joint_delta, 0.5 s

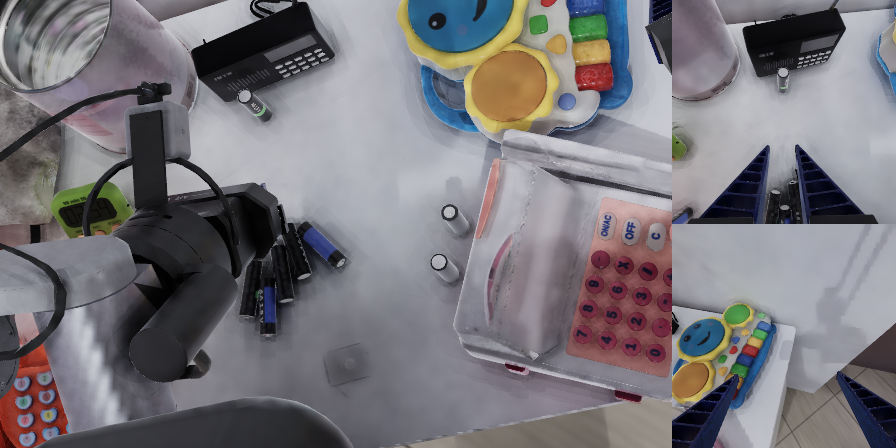R joints -17 -47 -29 -132 -60 91 -82, 436 -326 152, 78 20 -59, 25 -97 0, 103. L joints -78 56 -65 -134 48 90 -1, 392 80 51, 60 -9 -80, -11 -99 3, 29. Camera 93 -200 835, 30 24 -92, -16 -94 -30

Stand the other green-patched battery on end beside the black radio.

L478497542602680488591501
